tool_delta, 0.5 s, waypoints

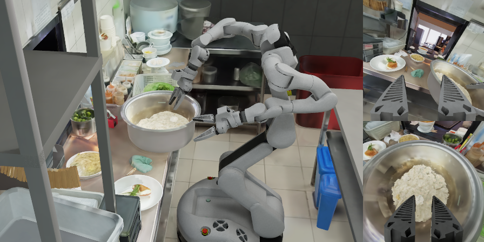R -48 1322 2238, -45 87 -21, -43 0 90, 56. L 67 1252 1881, -93 36 11, -2 -33 94, 119. Base. Camera 1491, 0 54 84, 100 0 0

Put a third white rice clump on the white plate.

R491478522500500500501 L500500500 B500500500
